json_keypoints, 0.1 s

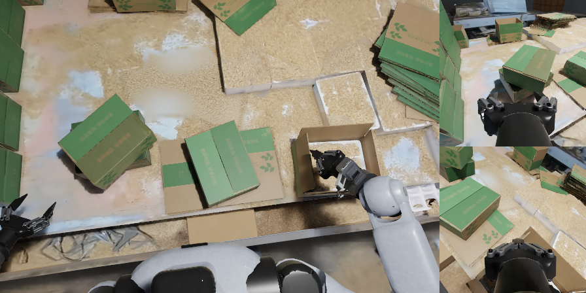R 347 -379 222, 64 26 -73, 63 -72 30, 0. L 299 452 245, 76 -30 -58, -38 -92 -2, 90. Camera 112 -58 1208, 28 -4 -96, -13 -99 0
{"right": {"points": [270.5, -410.1, 309.7, 340.5, -372.1, 219.4, 353.1, -386.5, 225.3]}, "left": {"points": [208.1, 488.2, 314.8, 277.9, 401.7, 243.5, 319.9, 503.1, 246.2]}}

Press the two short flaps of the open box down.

{"right": {"points": [274.4, -401.4, 306.5, 343.6, -364.5, 215.2, 356.5, -378.5, 221.4]}}
